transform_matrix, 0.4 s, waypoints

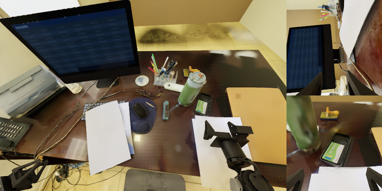R 447 -259 117, 94 -2 -34, -1 -100 1, 89. L 235 489 110, 80 -59 -10, -7 7 -100, 35. Camera 301 18 586, 51 12 -85, 9 -99 -8
right matrix: 0.345 -0.014 0.939 0.447 0.000 -1.000 -0.015 -0.259 0.939 0.005 -0.345 0.117; gripper: 0.089
left matrix: -0.594 -0.073 0.801 0.235 -0.805 0.067 -0.590 0.489 -0.010 -0.995 -0.099 0.110; gripper: 0.035

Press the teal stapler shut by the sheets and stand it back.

left matrix: -0.597 -0.082 0.798 0.233 -0.802 0.064 -0.594 0.493 -0.002 -0.995 -0.104 0.110; gripper: 0.036
